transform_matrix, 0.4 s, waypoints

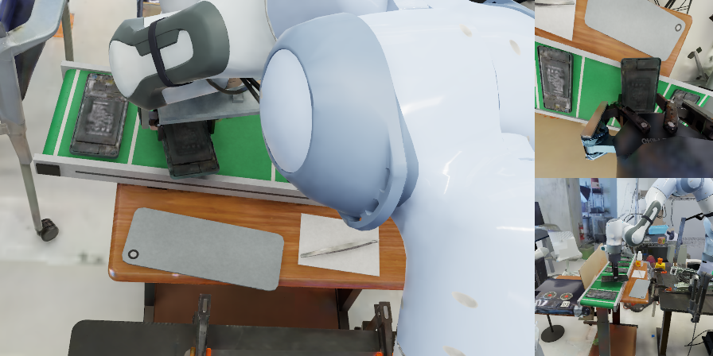R 621 146 84, 0 0 -100, -18 98 0, 75. Camera 1 200 893, 54 -18 -82, -9 -98 15
matrix: -0.983 -0.182 -0.002 0.621 -0.182 0.983 0.000 0.146 0.002 0.000 -1.000 0.084; gripper: 0.075

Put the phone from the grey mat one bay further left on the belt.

matrix: -0.990 0.138 -0.001 0.669 0.138 0.990 0.000 0.163 0.001 -0.001 -1.000 0.066; gripper: 0.062
